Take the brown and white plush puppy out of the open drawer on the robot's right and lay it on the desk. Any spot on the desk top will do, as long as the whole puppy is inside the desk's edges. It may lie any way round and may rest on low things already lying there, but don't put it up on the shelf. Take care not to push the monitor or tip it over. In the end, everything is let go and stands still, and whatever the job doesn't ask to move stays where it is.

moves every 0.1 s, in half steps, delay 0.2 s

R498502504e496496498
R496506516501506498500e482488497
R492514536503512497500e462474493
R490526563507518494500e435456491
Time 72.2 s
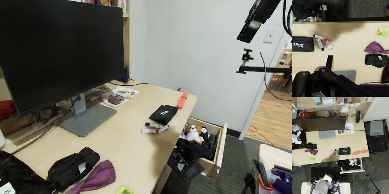C527 R553511344475597506454493411088e655462258

R488540588508526490500e404440491
R490556610510532487500e378426498
R495574630508538486500e354416514
R502592645506540485500e337412535
R512612656503542486500e326414563
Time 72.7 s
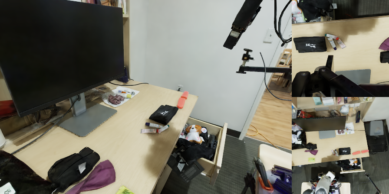C527 R552518358480597514442500418088e642455259

R525632661501542487500e324422593
R538650662500544489500e330434625
R551668657497544492500e346448656
R562682646494544498500e369466684
R572694631492544503500e399486707
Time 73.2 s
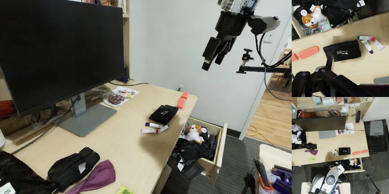C527 R559542386493598520424508436088e616443273

R576702615490544509500e433508723
R578704596490546515500e470528729
R574702578492548520500e503548728
R570696563494548526500e538566716
R562684549496552531500e572582700
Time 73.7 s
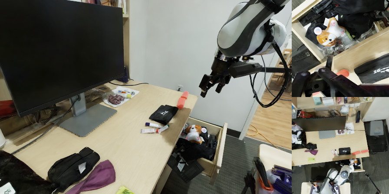C527 R576580404494598517409502459088e604442307

R552670536498554536500e601594681
R537648530500554537500e619602654
R524622527504552538500e625606624
R515598526507550537500e626604594
R511576526508548533500e619598570
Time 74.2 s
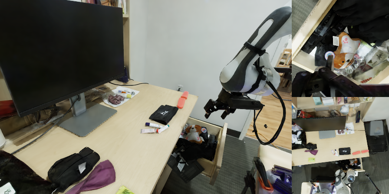C527 R589611407482597518402484489088e616456337

R509558525508544529500e608588548
R505540526507536525500e590576532
R501524524507528520500e574560519
R502512522507518514500e552542510
R504506517505512509500e531526504
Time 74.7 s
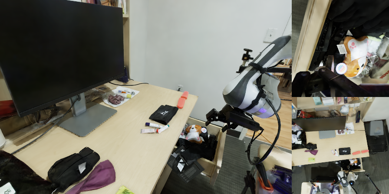C527 R592623408472592527407467514088e634470348

R500498515505506504500
R497494512
R499492513
R500492511
R501494509
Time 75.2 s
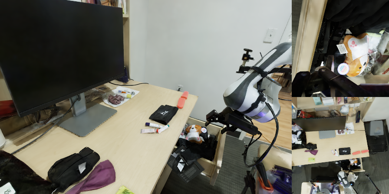C527 R592624410470591530408464517088e639475349

R500496504
hold
hold
hold
R500514511
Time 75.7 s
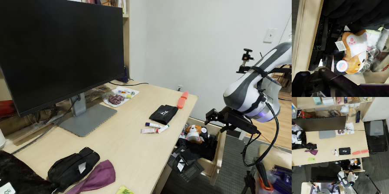C527 R592624411470590531408464517088e639475349

R498528525
R493554549500498500500
R488580566501496498500
R479596573499494497500
R472606575498492499500
R466606564498492499500
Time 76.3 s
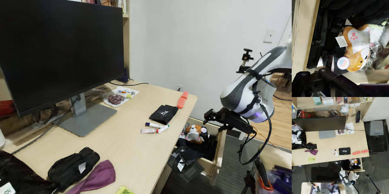C527 R592630419471590532409464518088e637482354

R463604554498492499500
R461600543496492498500
R460594535496494498500
R462586530497494497500
R465578527497494497500
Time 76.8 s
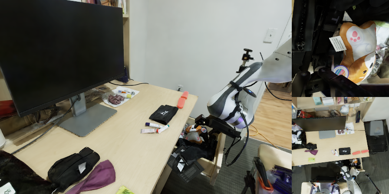C527 R585645428470590532409463517088e632497363

R474568522
R482558518
R491542511
R498530506
R500520500
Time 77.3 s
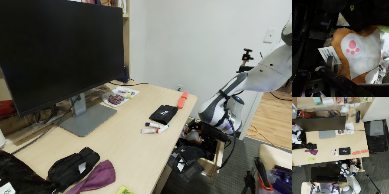C527 R580655432470590532408463515088e628507367

R499514497
R498512495496496498500
R499512493494496498500
R498512495496496498460
R499510497496498498460
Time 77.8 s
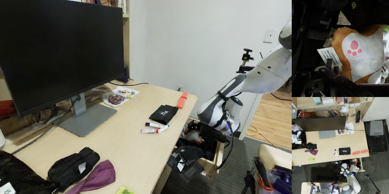C527 R580656433470590532408463516088e627509367

R498506499498498499460
R501502498500500500460
R501500498500500500460
R503500499500500500460
R503500497500500500460
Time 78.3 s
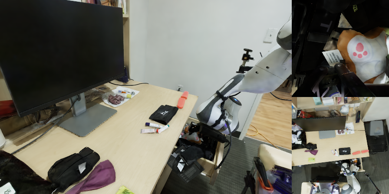C527 R580657433470590530408464515054e626509368

R503500497500500500460
R503500497500500500460
R503500497
R503500497
R503500497
R503500497
R502500496
R501500498
R501500498
R501500498
R510482491
R519464484
R532430468
R540398454
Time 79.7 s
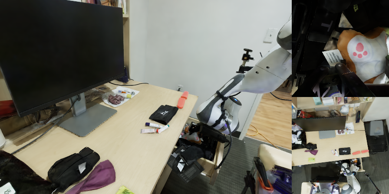C527 R580657432470590530408464515054e628507367

R542364444
R541344437
R530328432
R520320430
R501312434
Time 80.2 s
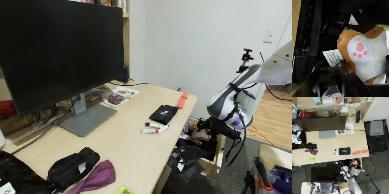C527 R589641425470590530408463517054e635492360

R487308436
R472306447
R464306455495500496490
R446318485496502494490
R433334510495504491490
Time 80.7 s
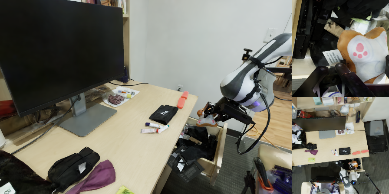C527 R585610418466589532409461513054e635468344

R419376545495504491490
R405410574496504494490
R394442606499504497490
R385464628
R379480643499506502490
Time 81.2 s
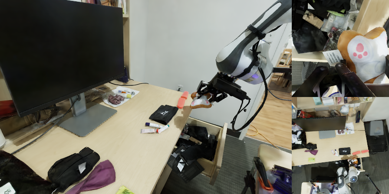C527 R571589426469590530408463514054e621454334

R372492655
R368504660497504503490
R369514663
R376532657498502504490
R382546648
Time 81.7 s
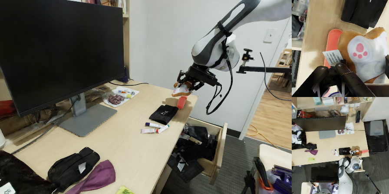C527 R550586449469590530408463515054e606462345

R400570624
R415588604499504502490
R438588574
R455580553
R470558537
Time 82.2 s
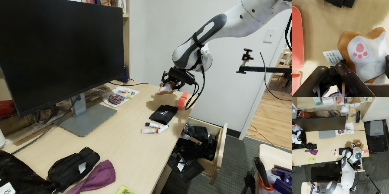C527 R535599467467590529409462516054e597480359

R477538530
R481514527
R480498522
R481494516
R481496514
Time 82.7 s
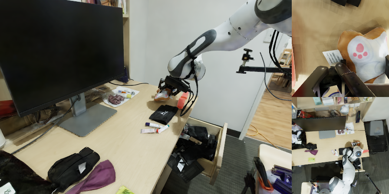C527 R533608470467590528409462516054e595490363

R482496512
R482496512
R483496510
R489496506
R494498504
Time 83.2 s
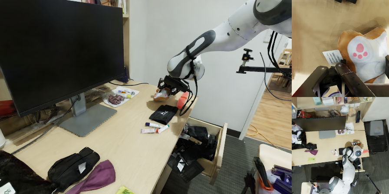C527 R532608471468590529409462516054e594490364

hold
R504498502
hold
hold
hold
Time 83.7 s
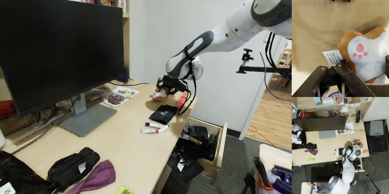C527 R531608472468590530409462517054e593491364

hold
R501498498500500500534
R501496498500500500534
R507480492500500500534
R513464488500500500526
R524432477500500500517
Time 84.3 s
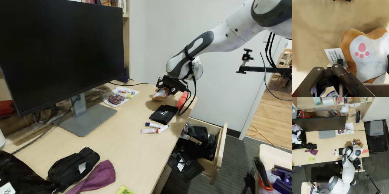C527 R531608472468590530409462517071e594490363

R534404464497500501508
R537378452
R536362443
R530368443494496498500
R521380444492496499500
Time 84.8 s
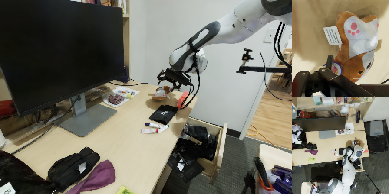C527 R535592473467589533410460517088e597482360

R515412448492498499500
R510438454492498499500
R506468459491498501500
R504486465493500501500
R502496468493500501500
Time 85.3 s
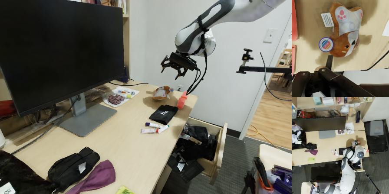C527 R537575470468589532409462515088e600470353

R503498471493500501500
R502496473493500501500
R502494475495500502500
R503494477
R503494482
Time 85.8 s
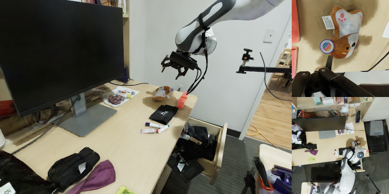C527 R537575468468590531409462517088e600469352

R503496488
R502498494
hold
hold
R498502504
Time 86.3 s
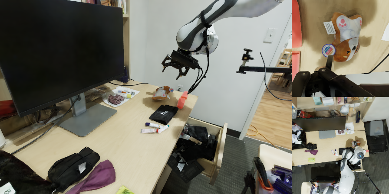C527 R537574466468590529409462517088e600467350

R498502506
R498502506
R498502506
R498502506
R498502506
R498502506
R498502506
R498502506
R498502506
R498502506
R498502506
R498502504
R498502504
hold
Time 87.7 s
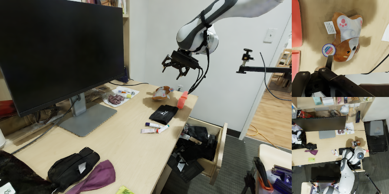C527 R538574466468590529409462517088e600467350

hold
hold
hold
hold
hold
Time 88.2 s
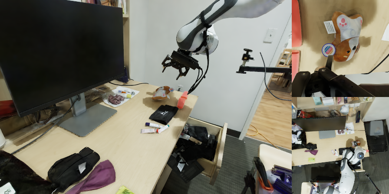C527 R538575466467590529409462517088e600467351

done
